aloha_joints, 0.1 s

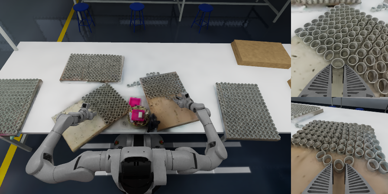R joints -80 -57 -7 -96 44 -38 22, 641 -334 62, 71 34 -62, 44 -90 0, 33. L joints 109 70 -20 -118 -85 57 17, 493 387 55, 57 -10 -82, -16 -99 1, 32. Camera -168 -18 1261, 57 -3 -82, -1 -100 2
[1.900, 1.213, -0.349, -2.052, -1.485, 0.992, 0.302, 0.26, -1.394, -0.994, -0.118, -1.677, 0.762, -0.665, 0.382, 0.27]

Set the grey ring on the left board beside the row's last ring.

[1.887, 1.190, -0.349, -2.055, -1.459, 1.007, 0.293, 0.37, -1.388, -0.992, -0.120, -1.678, 0.761, -0.669, 0.381, 0.22]
